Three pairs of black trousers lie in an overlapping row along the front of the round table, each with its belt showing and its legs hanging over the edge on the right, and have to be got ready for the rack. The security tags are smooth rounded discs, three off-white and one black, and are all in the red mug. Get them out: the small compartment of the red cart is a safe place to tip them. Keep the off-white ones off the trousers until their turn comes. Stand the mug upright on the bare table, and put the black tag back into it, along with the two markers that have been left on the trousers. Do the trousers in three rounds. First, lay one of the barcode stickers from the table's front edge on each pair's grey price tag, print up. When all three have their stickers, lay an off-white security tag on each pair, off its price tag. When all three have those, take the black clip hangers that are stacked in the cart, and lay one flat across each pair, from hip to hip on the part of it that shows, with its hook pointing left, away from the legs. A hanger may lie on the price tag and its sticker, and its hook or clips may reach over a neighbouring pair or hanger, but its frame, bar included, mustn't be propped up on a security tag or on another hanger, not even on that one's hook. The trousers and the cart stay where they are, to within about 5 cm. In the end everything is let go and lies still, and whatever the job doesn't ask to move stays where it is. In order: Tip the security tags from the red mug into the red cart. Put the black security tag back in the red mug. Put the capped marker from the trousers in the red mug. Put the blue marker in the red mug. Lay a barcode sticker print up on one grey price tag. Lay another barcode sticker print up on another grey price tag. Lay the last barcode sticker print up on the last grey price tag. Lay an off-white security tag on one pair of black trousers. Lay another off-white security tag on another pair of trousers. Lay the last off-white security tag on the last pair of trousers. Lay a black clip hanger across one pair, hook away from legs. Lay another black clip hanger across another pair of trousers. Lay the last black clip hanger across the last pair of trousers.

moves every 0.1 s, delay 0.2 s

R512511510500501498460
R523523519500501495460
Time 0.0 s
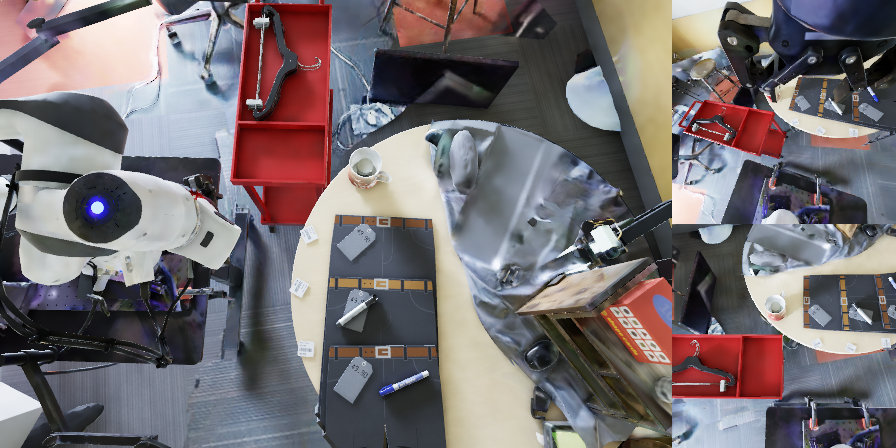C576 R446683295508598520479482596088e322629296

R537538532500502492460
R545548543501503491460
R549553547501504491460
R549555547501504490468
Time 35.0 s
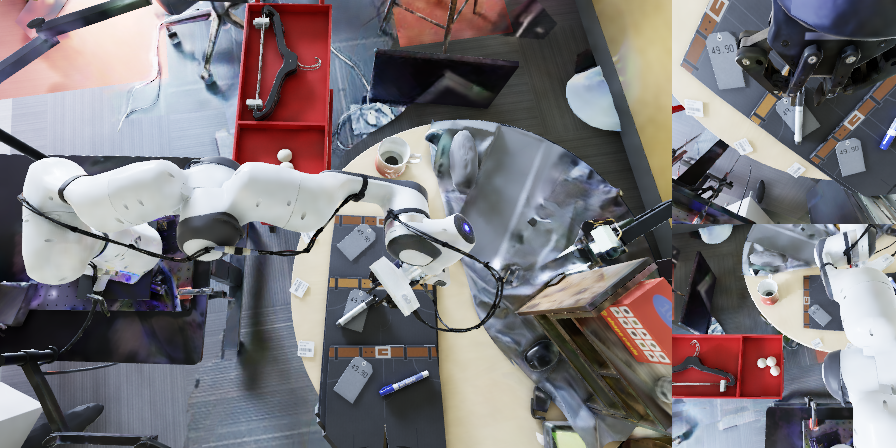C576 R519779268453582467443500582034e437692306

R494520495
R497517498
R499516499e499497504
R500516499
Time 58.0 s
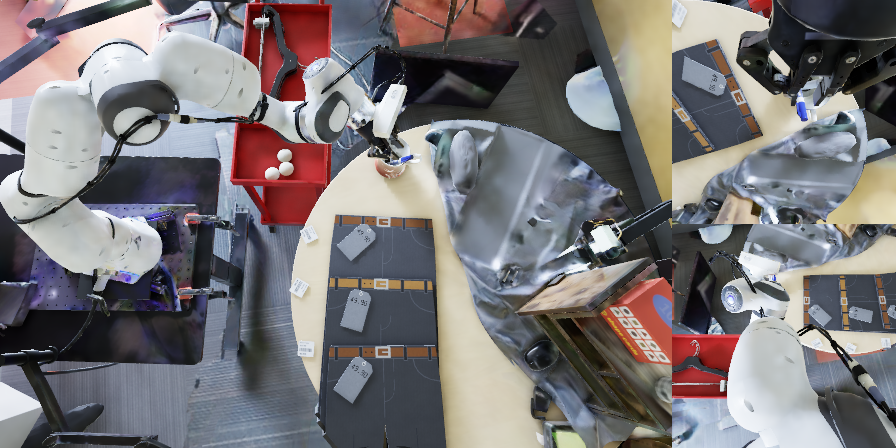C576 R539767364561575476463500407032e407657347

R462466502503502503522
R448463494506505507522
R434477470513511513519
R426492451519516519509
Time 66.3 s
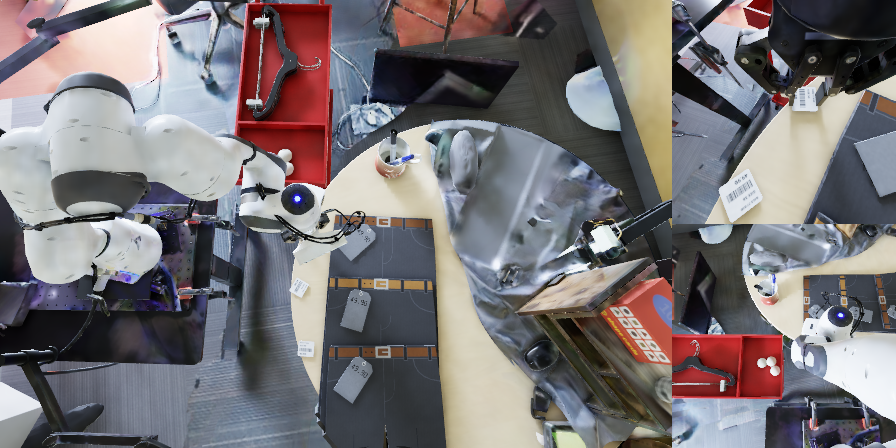C576 R474798315499600500410500457039e408641314

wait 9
R503483499
R504465499
R525460495500494500490
R544459492500489500490
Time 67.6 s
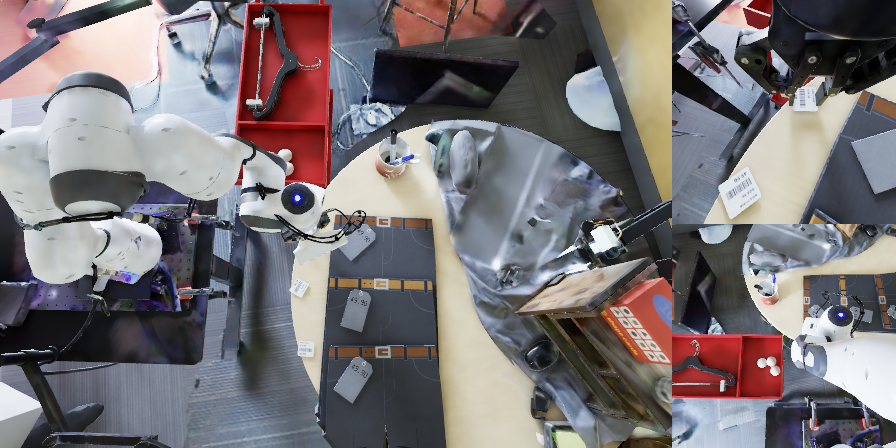C576 R476796315500600500410500457039e407640313

R564472487500484501490
R577487482500481501490
R575505480500482502490
R571520482500484502490
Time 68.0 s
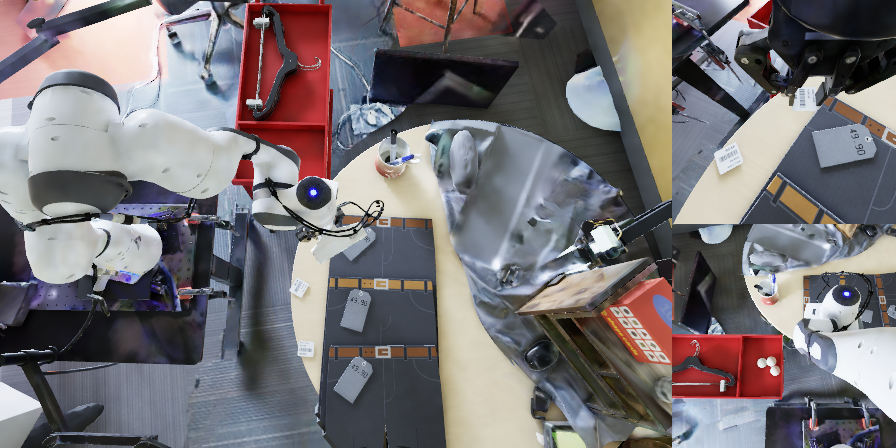C576 R491783312502600500417502445039e406639312

R549536490500489503490
R530545497501493503490
R515542502501496503490
R508534503
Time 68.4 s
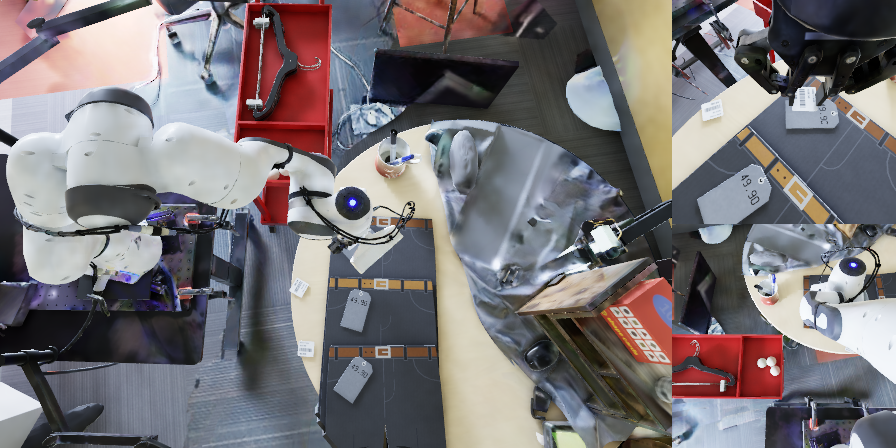C576 R507787307501600499424501435039e414646310

R507521503
R506512502
R506508502
R505507502
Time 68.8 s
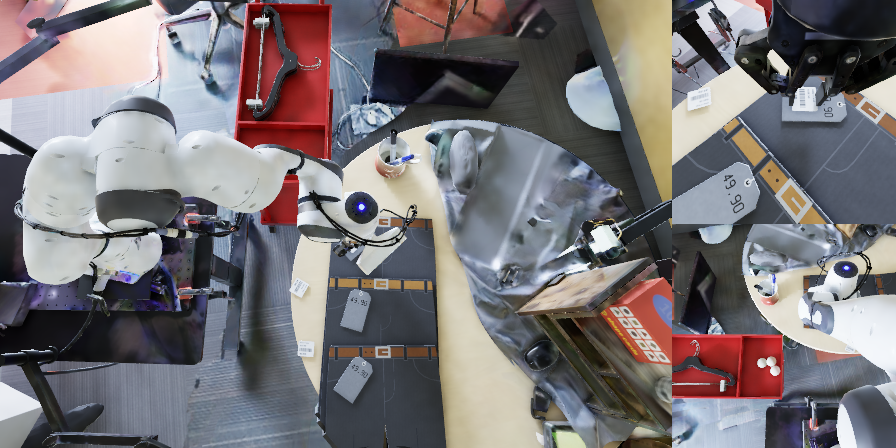C576 R507794307499600499426498433039e419652311

R504507502
R503507501
R503507500
R502506500
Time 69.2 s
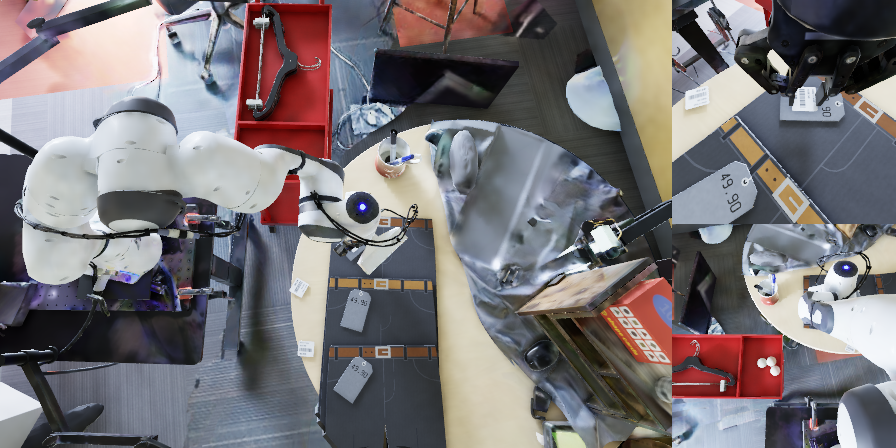C576 R508794308499600499426499433039e419652310

R502503500
hold
hold
hold
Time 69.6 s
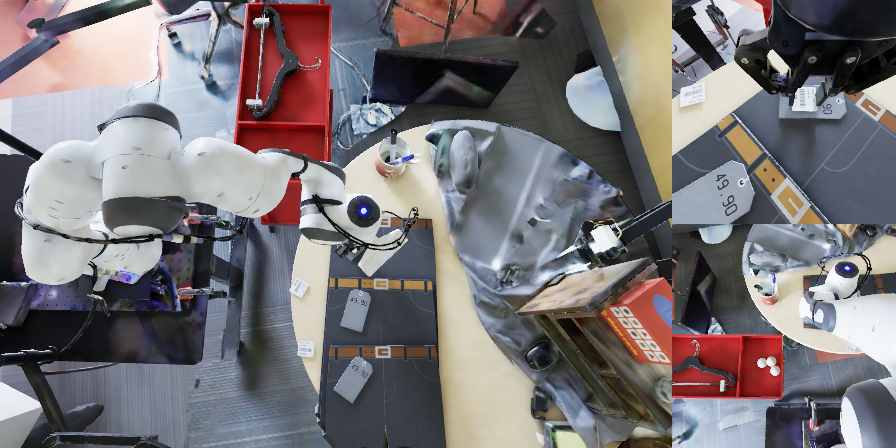C576 R508796307499600500426500433039e420653309

hold
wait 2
R499499500500501500516
R499499500500501500516
R499499500500501500516
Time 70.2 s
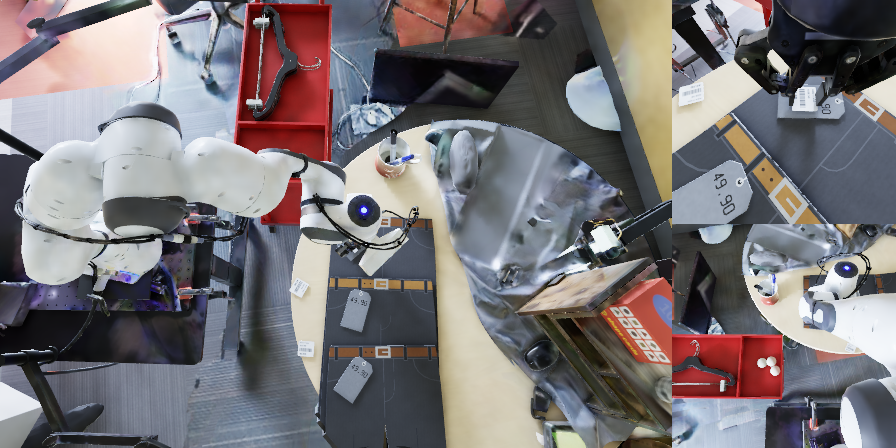C576 R509796308500600500426500433039e420654309

R499499500500501500507
R497485498500503500500
R494471496500505500500
R478467484500519500500
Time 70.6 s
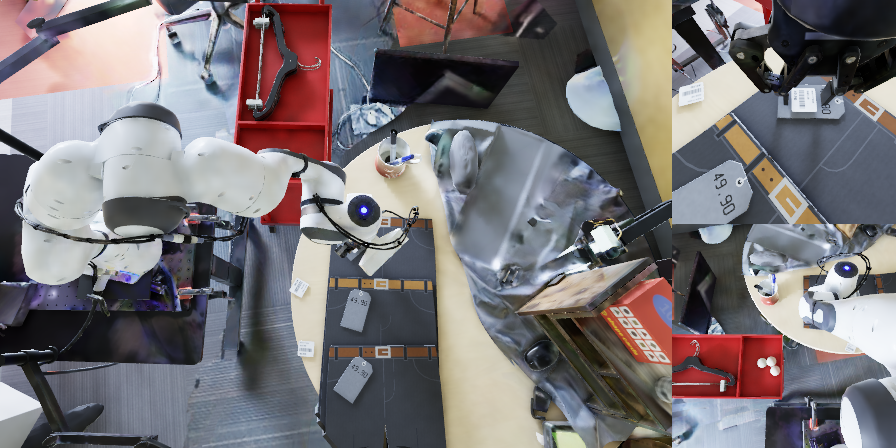C576 R509795308500600500426500433055e420652309

R459468472500533501500
R442476463500543502500
R434482462501549501500
R433488463501551500500
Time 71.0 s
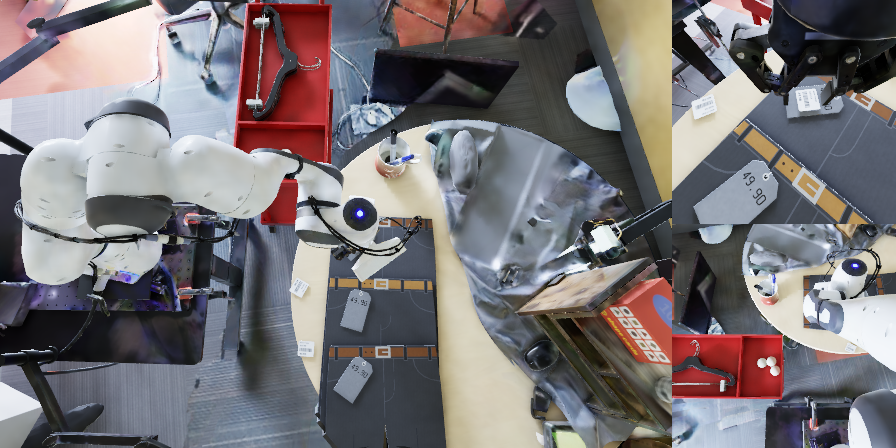C576 R504788300500600499412500453055e415647308

R432491465501552500500
R433495466501552499500
R435497466501553499500
R441499470501549499500
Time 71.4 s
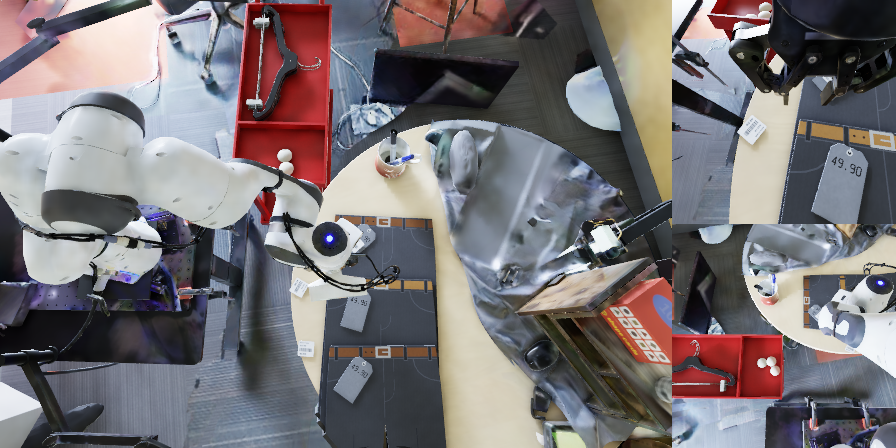C576 R487788287499600499400499503055e408640306

R447499473502544499500
R464497486502530498500
R479495496501518498500
R490494503501510498500
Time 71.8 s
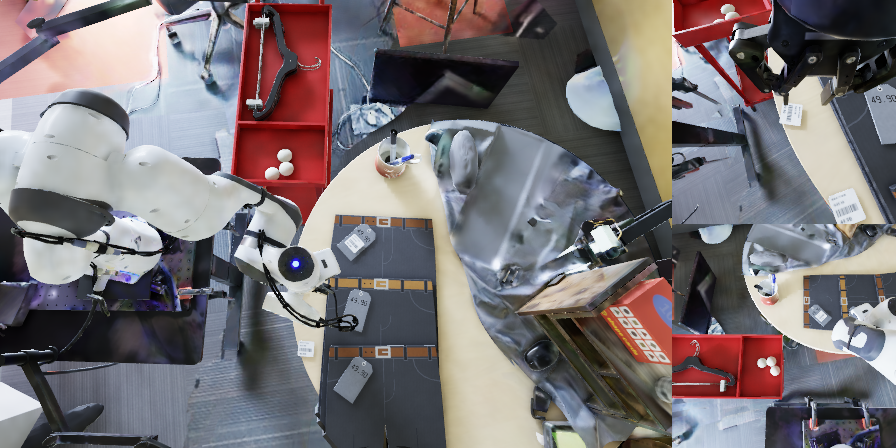C576 R471789276499600499410499545055e403637305

R495493506501506498500
R496494505501504499500
R496494504501503499500
R497495503
